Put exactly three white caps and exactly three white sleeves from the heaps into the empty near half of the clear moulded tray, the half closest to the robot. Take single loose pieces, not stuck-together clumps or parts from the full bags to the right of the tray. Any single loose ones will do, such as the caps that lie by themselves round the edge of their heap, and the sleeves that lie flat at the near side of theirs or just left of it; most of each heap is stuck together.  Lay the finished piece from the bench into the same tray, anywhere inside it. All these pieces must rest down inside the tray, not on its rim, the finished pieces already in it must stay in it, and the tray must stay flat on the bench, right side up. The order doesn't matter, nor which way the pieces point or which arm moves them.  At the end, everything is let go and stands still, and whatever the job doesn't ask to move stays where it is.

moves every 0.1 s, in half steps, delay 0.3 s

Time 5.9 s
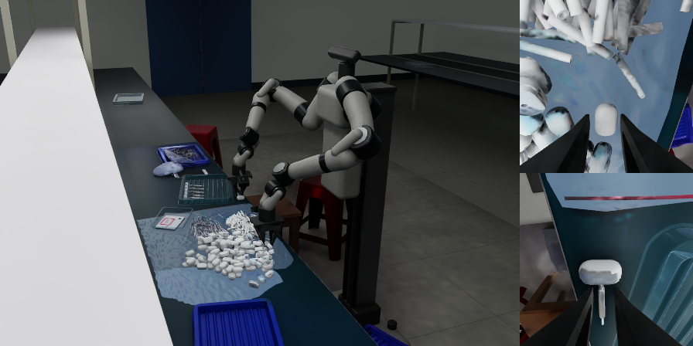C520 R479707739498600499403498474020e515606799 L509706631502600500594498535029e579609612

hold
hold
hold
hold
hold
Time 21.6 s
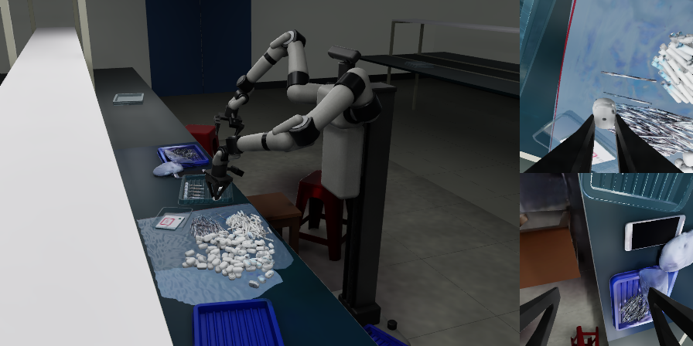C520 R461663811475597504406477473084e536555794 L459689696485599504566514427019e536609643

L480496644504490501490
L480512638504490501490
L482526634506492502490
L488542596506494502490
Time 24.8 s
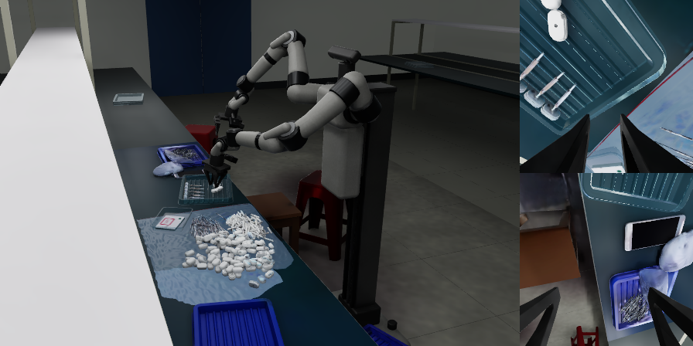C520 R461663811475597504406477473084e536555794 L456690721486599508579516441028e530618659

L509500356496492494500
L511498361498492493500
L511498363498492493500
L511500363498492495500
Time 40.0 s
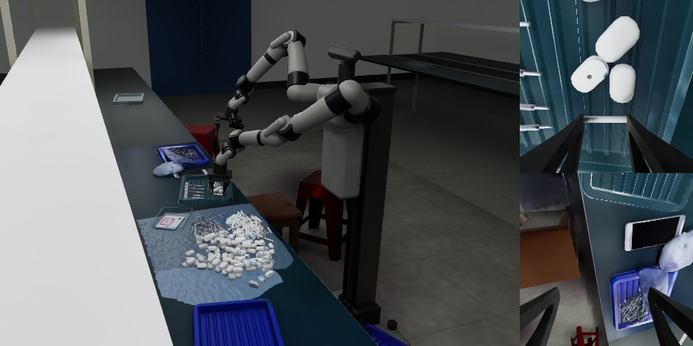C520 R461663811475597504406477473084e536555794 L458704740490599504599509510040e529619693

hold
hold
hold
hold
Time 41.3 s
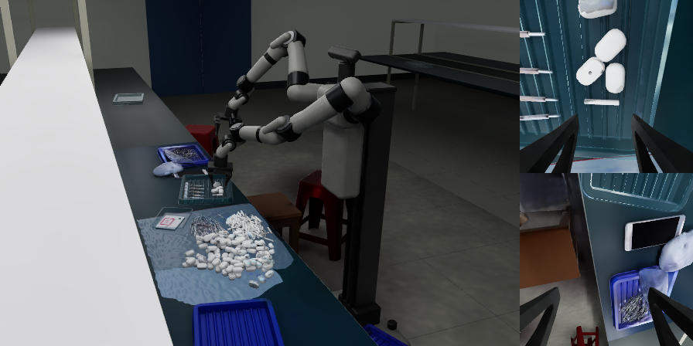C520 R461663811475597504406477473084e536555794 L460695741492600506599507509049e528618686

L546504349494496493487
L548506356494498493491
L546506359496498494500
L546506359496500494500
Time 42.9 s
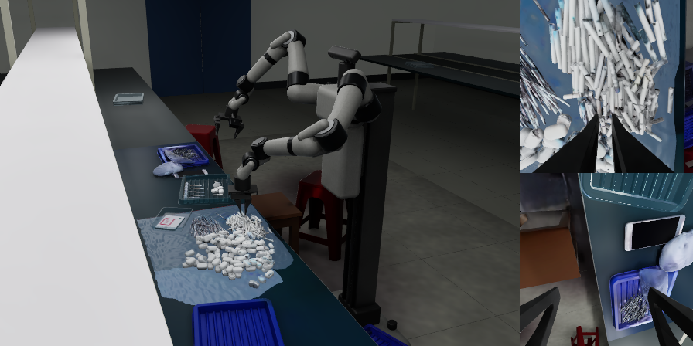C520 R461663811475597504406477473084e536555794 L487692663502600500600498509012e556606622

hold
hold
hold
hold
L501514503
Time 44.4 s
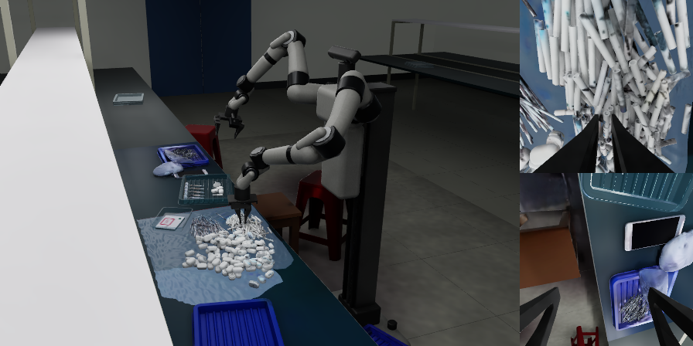C520 R461663811475597504406477473084e536555794 L487701663501600500599499512012e555612624

L501500503500500500493
L503502503
L503502503
L503502503
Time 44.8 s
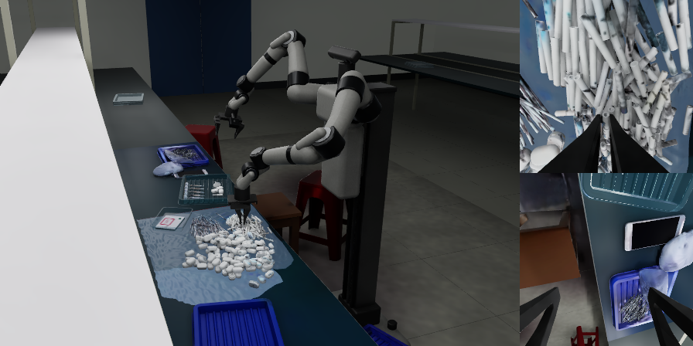C520 R461663811475597504406477474084e536555794 L487701663501600500599499512007e555613624

L503502503
L503502503501500498506
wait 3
L500494504
L502488507
L500462506
L498438506
L474430541499520504500
L457440576496538505500
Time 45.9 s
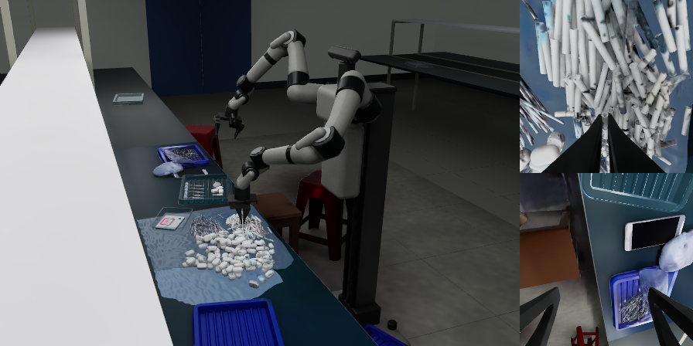C520 R461663811475597504406477474084e536555794 L487701664502600500599498512005e554612624

L450458611499556504500
L452474623501564503500
L453486608499562504500
L455490603499562504500
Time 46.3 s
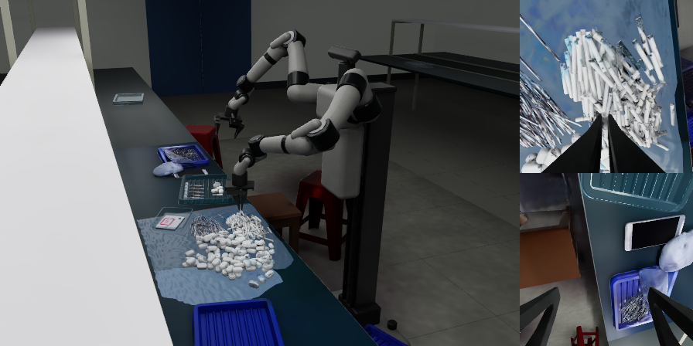C520 R461663811475597504406477474084e536555794 L484691676502600501600498494005e549607628

L456490601499562504500
L457490603499562502500
L455492609499560502500
L455496615501560503500
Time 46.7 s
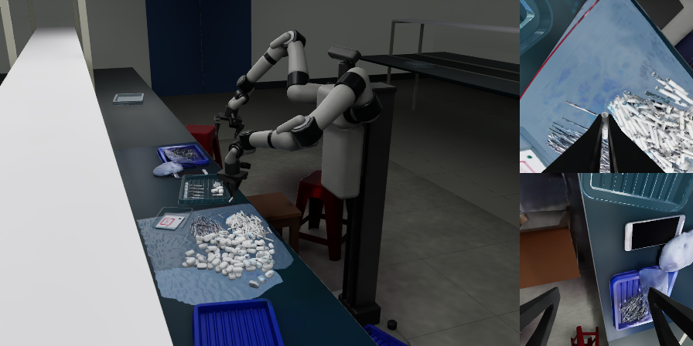C520 R461663811475597504406477474084e536555794 L476690699502600500587498450005e538608641

L459514621501560503500
L458528623501556503500
L473546595502538501500
L491554569504522500500
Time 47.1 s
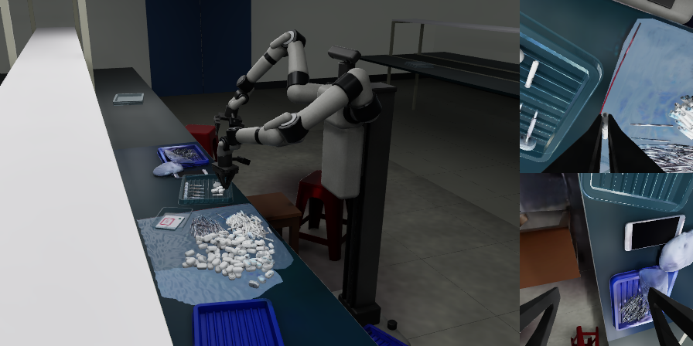C520 R461663811475597504406477474084e536555794 L467690720501600499557498418005e529610660

L500544539504510500500
L508536514e502538511
L502518505e502534490
L501508498
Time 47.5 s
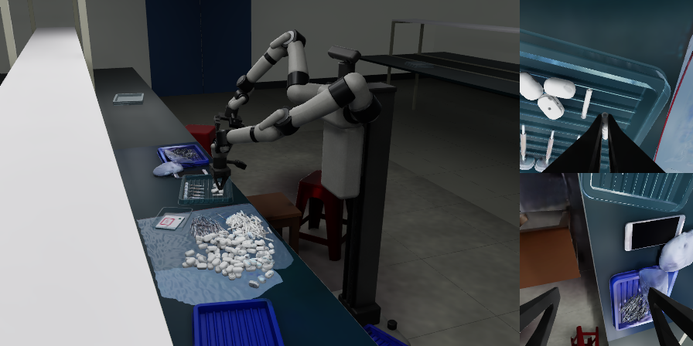C520 R461663811475597504406477474084e536555794 L461699736499600499536499407005e525612686

L500504489498498499514
L497500490498498499510
L496500488498498499506
L495500490
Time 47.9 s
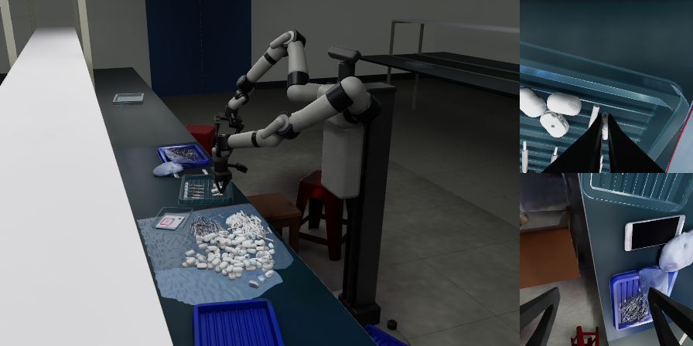C520 R461663811475597504406477474084e536555794 L462703738500600501535501406007e526617687

L498500493
L500500496
L500500496
hold
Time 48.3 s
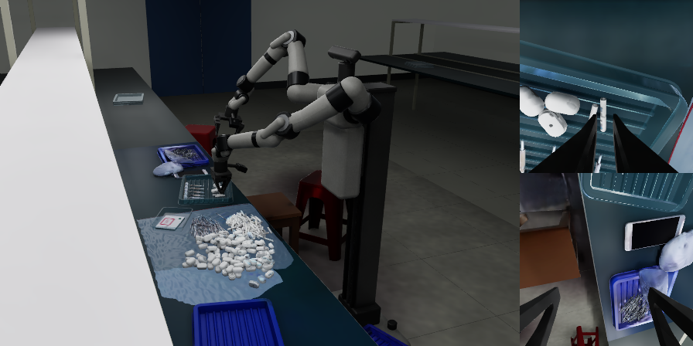C520 R461663811475597504406477474084e536555794 L462703738500600501535500407015e526616687

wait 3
L503466493500494500500
L506434485500488500500
L508428443497466503500
L519444409497446503500
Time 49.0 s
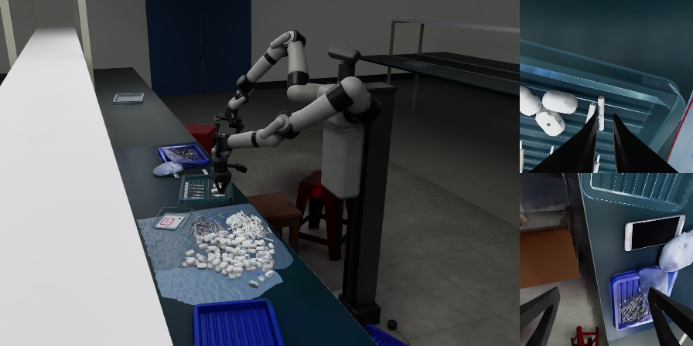C520 R461663811475597504406477474084e536555794 L463702737501600501536500407015e526616685

L535482385494438498500e527496365
L527498382494436498500
L531500405498440499500
L533500418500440500500
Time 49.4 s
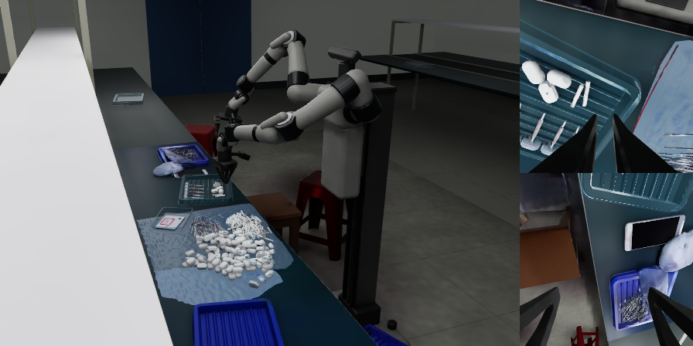C520 R461663811475597504406477474084e536555794 L467689729500600502559501419015e528612665

L530498426499440502500
L529502423499442502500
L530504419500440500500
L532504420500440500500
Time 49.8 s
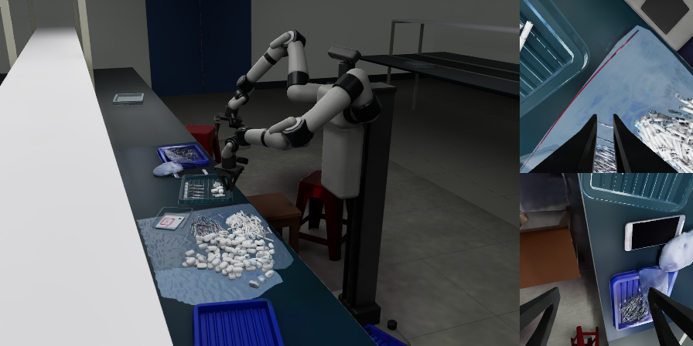C520 R461663811475597504406477474084e536555794 L473689710502600500588498453015e534612648

L537504420500440500500
L538504416502440501500
L538506405501446503500
L542510398500452500500
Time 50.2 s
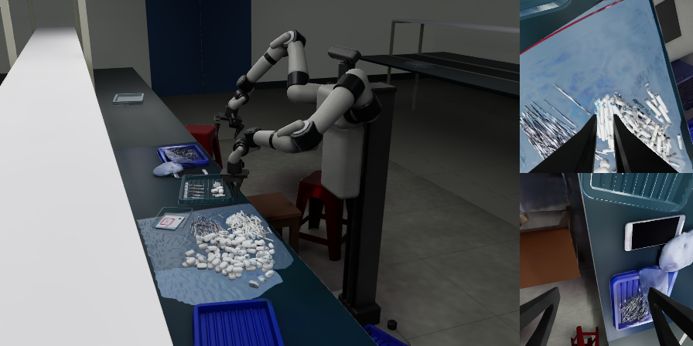C520 R461663811475597504406477474084e536555794 L480689694502600499600498494015e540612638

L533526429501472498500
L517536461500490500500
L508526495
L502510501
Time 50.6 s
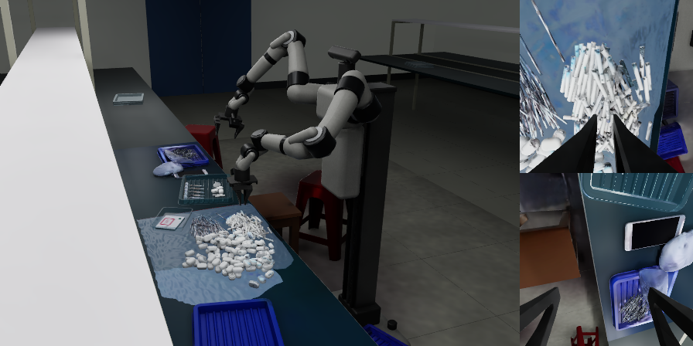C520 R461663811475597504406477474084e536555794 L487690675502600500596499529015e549614629

hold
L497500503
L497498503
L497500503
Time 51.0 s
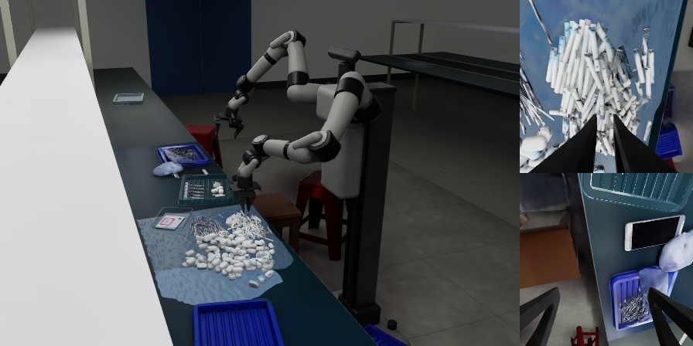C520 R461663811475597504406477474084e536555794 L489694672503600501595497531015e552616627

hold
hold
hold
hold
L500514500
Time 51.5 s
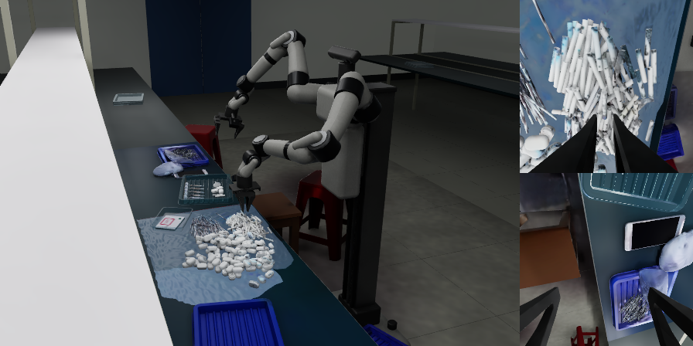C520 R461663811475597504406477474084e536555794 L489693672502600500595498531015e552617627

L499528502
L500534504
L500532506
L498524506
L499520504
L499512504
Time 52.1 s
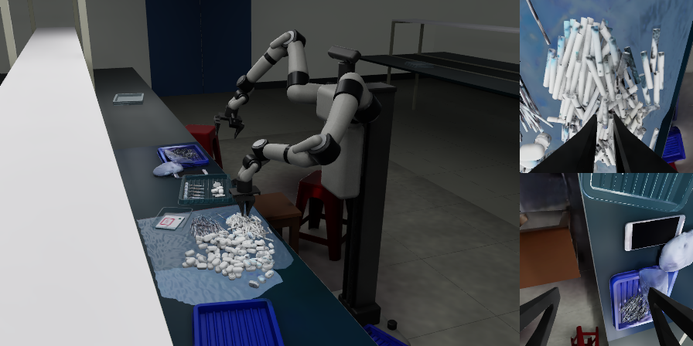C520 R461663811475597504406477474084e536555794 L489698672501600500595499532015e552619628

L501508503
L499504502
hold
L499500502500500500491
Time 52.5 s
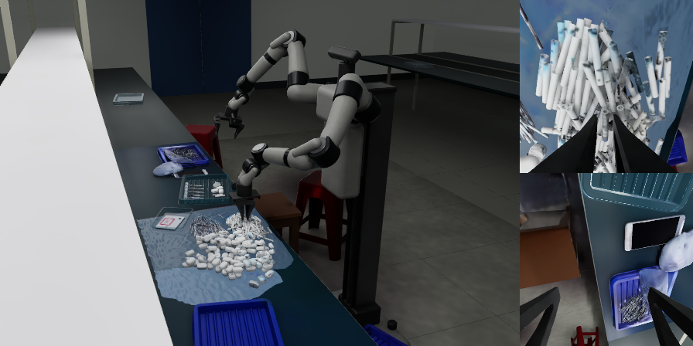C520 R461663811475597504406477474084e536555794 L489702672502600500595498532015e552622628

L499500502500500500491
hold
hold
hold
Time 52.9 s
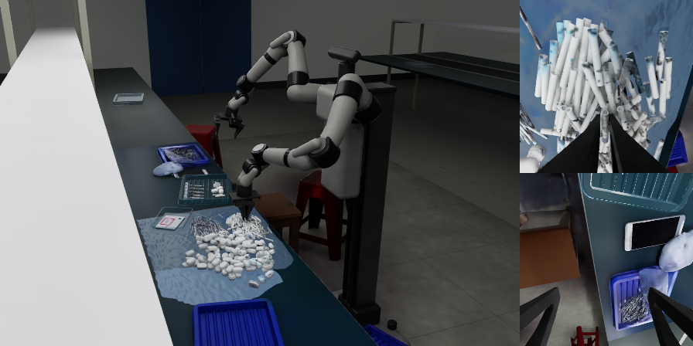C520 R461663811475597504406477474084e536555794 L489702672502600500595498532007e552622628

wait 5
L499494502
L499488504
L498464506
L498442506
L483438539500522500500
L470448570500544500500
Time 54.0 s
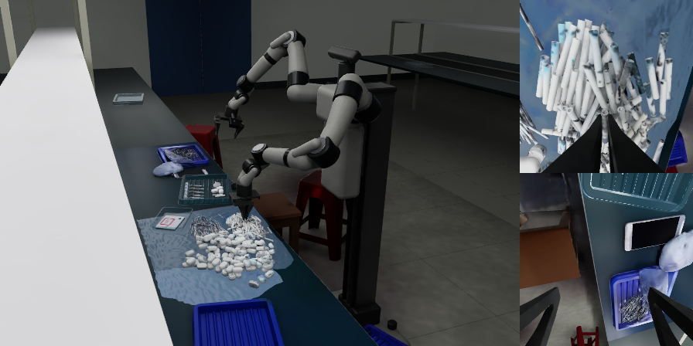C520 R461663811475597504406477474084e536555794 L488701673501600500595499532005e551621629

L463466588500558500500
L460474590500560500500
L464488578498560499500
L467494575498560499500
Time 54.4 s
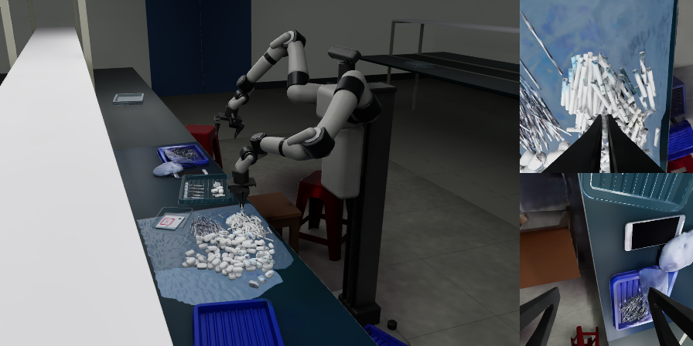C520 R461663811475597504406477474084e536555794 L484691682501600500599499512005e547614631

L470496574500560500500
L473496573500560500500
L471496572498558499500
L468496574498558499500
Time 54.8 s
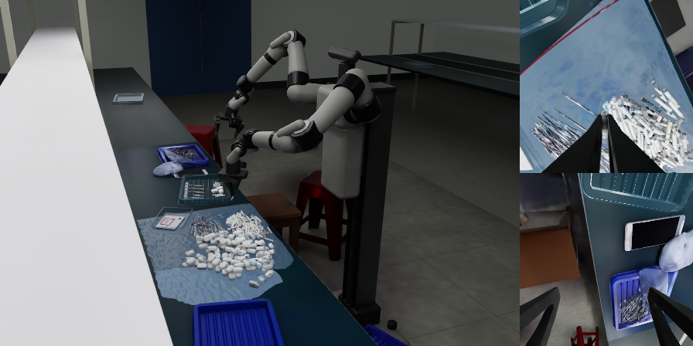C520 R461663811475597504406477474084e536555794 L476689698501600500595499469005e539611640

L466498579500560500500
L467506584500560500500
L469524589501558498500
L471540596501558498500
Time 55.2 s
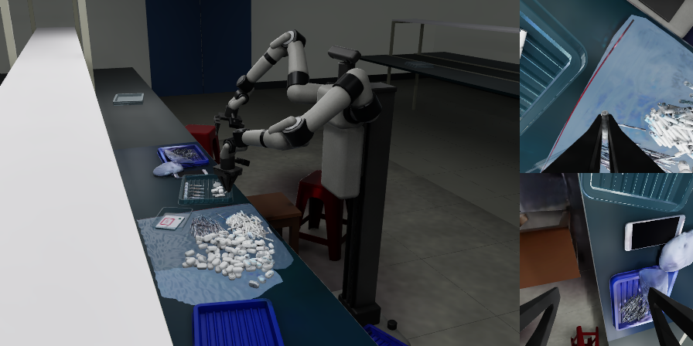C520 R461663811475597504406477474084e536555794 L470690712501600499574499432005e532611652

L483552575503540499500
L496554556505522498500
L503544533505510498500
L510536514
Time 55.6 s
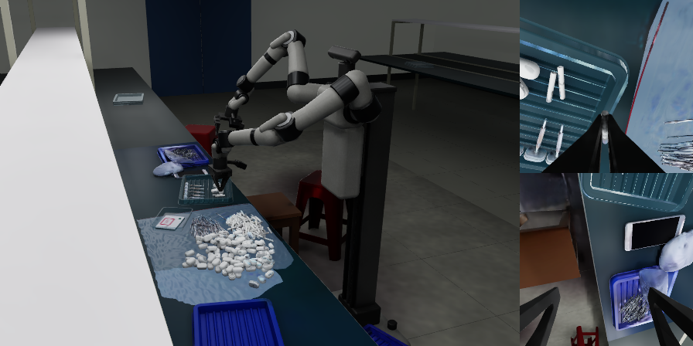C520 R461663811475597504406477474084e536555794 L462696726500600497542498409005e526613672

L508516512e503522499
L503502510e503514493
L503498503500500500510
L501502496498500499510
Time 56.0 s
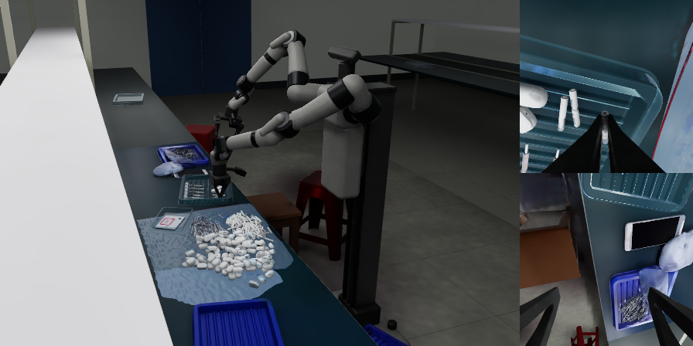C520 R461663811475597504406477474084e536555794 L461704731500600499536499407005e525615685

L500500496498500499507
L500500494
hold
hold
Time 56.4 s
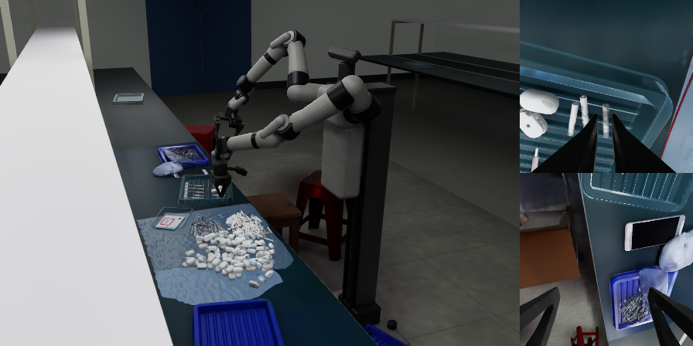C520 R461663811475597504406477474084e536555794 L462704733500600500535500406013e526616685

L497498497
hold
hold
hold
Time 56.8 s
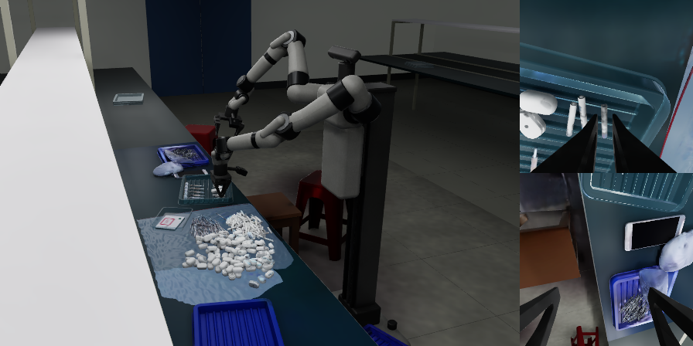C520 R461663811475597504406477474084e536555794 L462704733500600500535500406014e526615683

L501464498
L502426494
L519408460499500502520
L519444454499500502520
L538458422496498499512
L560466397496494499533
L580464385497500501532
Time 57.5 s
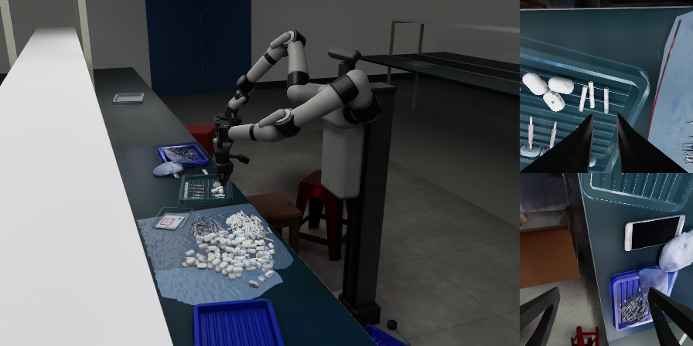C520 R461663811475597504406477474084e536555794 L465690733500600502534502406027e526610672

L581482376497498501539
L580486378498496499524
L562488402500496500512
L548488428e553474439
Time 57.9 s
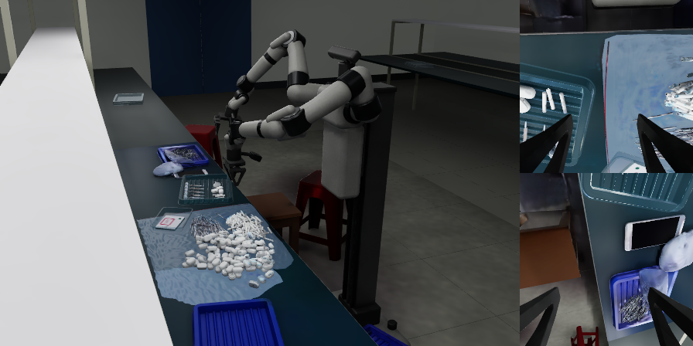C520 R461663811475597504406477474084e536555794 L479683715500600500533500406067e533602649

L526494465
L509500488
hold
L500502504
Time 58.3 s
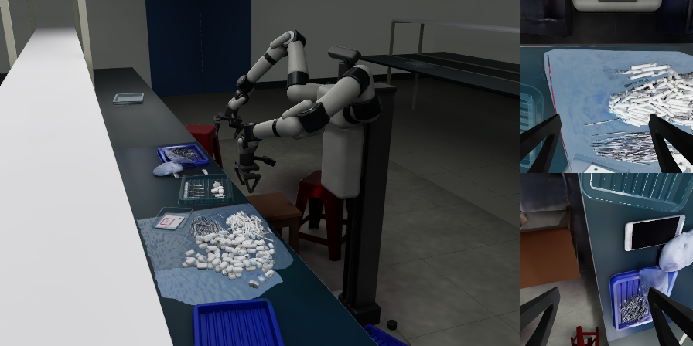C520 R461663811475597504406477474084e536555794 L491681696501600499536499407084e544595633

hold
L500502504
hold
hold
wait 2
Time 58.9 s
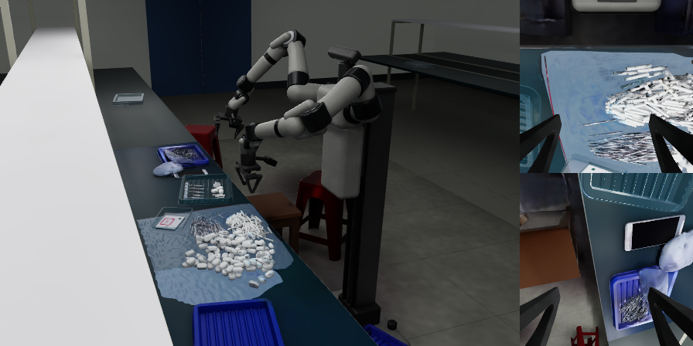C520 R461663811475597504406477474084e536555794 L491681696500600500536499407084e545595632

hold
hold
hold
hold
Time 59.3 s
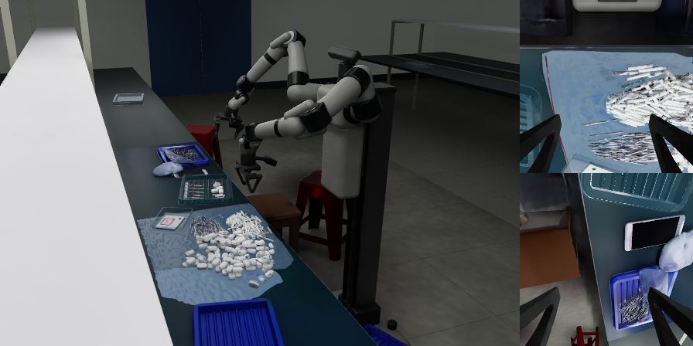C520 R461663811475597504406477474084e536555794 L491681696500600500536500407084e545595632

hold
hold
hold
hold
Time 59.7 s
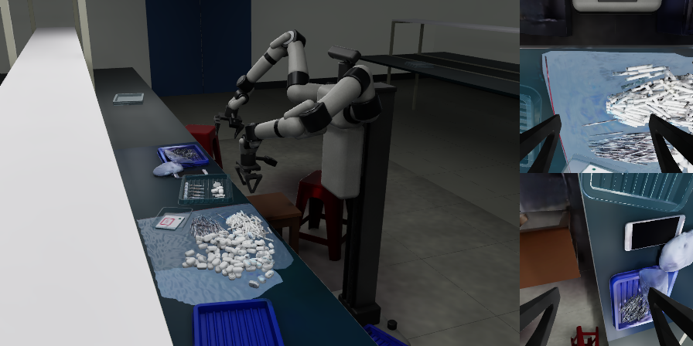C520 R461663811475597504406477474084e536555794 L491681696500600500536500407084e545595632

hold
hold
hold
hold
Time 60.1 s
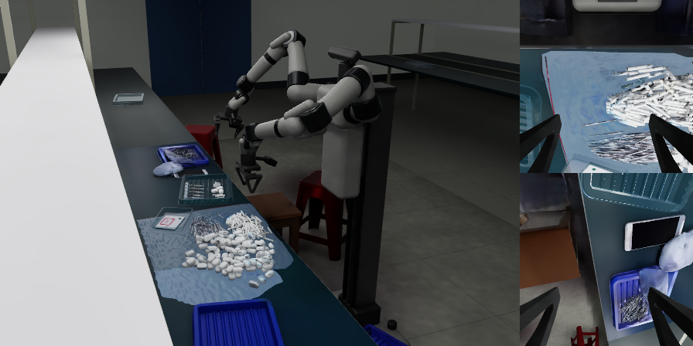C520 R461663811475597504406477474084e536555794 L491681696500600500536500407084e545595632

done
